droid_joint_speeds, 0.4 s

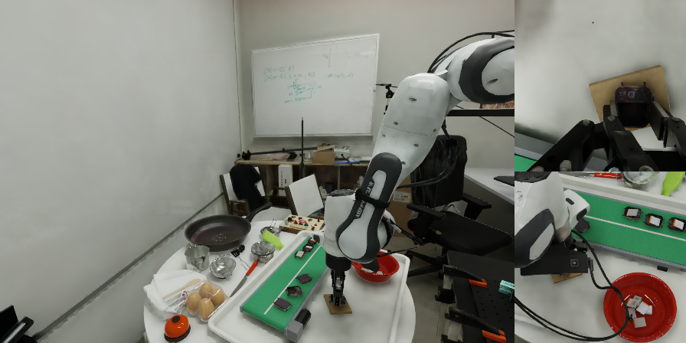R joints 22 39 -11 -129 26 167 -28, 503 62 31, 1 -1 -100, -29 96 -1, 35. Camera 331 745 604, 53 -81 -24, -84 -54 -4

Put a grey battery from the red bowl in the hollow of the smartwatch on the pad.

[0.01, 0.00, -0.01, -0.01, 0.00, 0.01, 0.01, 0.37]
